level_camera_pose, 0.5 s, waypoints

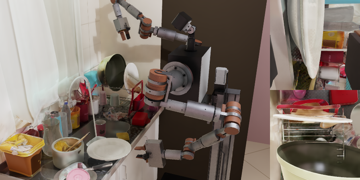R -64 394 2187, 31 93 -17, -38 -5 -92, 71. L 17 888 1432, -90 18 41, -17 -98 7, 41. Camera 953, 0 34 94, 100 0 0
R484599797531593483462495408071 L504722608410518541483402507041

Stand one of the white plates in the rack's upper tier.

R484599797531593483462496408072 L493726614411519541483402508029
